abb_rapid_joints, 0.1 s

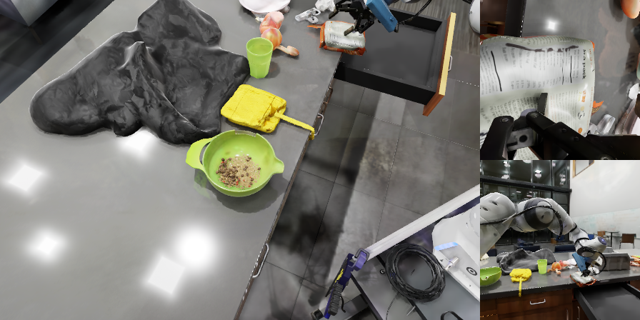R joints -14 44 -5 -82 56 126 -16, 768 -127 66, 39 52 -76, 46 60 65, 84. Camera 55 621 763, 46 -23 -86, -46 -89 -1
MoveAbsJ [-14.4,44.3,-5.4,-81.7,56.4,126.2,-15.6], vmax, fine, tool0;
g_MoveTo 84.4;

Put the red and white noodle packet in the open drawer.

MoveAbsJ [-14.6,42.9,-5.9,-82.2,55.9,125.4,-15.2], vmax, fine, tool0;
g_MoveTo 84.0;
